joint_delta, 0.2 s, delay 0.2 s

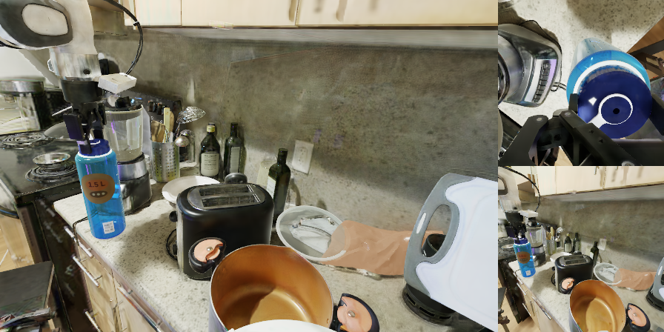R joints 34 -21 6 -137 2 118 -119, 341 283 428, 3 2 -100, -41 -91 -3, 68. Camera 367 -413 658, 50 77 -39, 86 -51 9

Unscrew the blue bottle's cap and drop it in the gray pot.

R506504494565501415455461
